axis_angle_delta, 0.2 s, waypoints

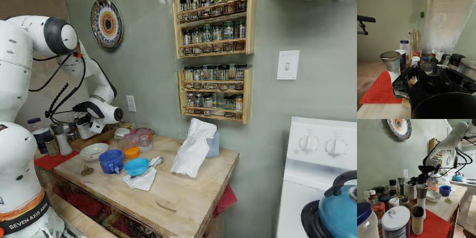R 451 457 176, -8 98 -19, 100 8 3, 42. Camera -80 -617 512, 78 53 -35, 53 -84 -9

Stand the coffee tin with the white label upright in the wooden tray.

position: -0.4 0.3 0.1; rotation: -0.18 0.96 0.22 1.1; gripper: 0.1
